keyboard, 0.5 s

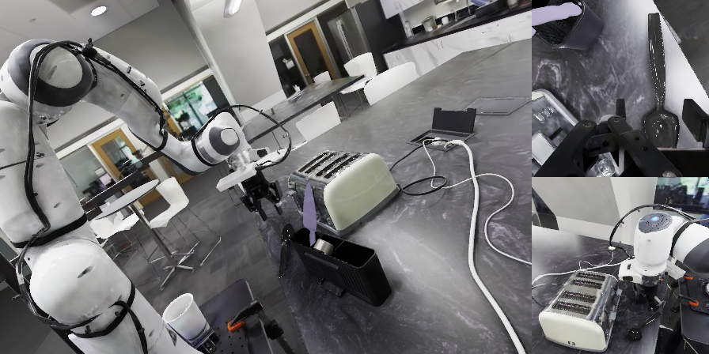R -179 377 800, 2 98 -21, -94 9 33, 57. Camera 522, -16 30 94, 88 47 0

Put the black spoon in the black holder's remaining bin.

> a6 f18 w11 i1 q3 j2 x1
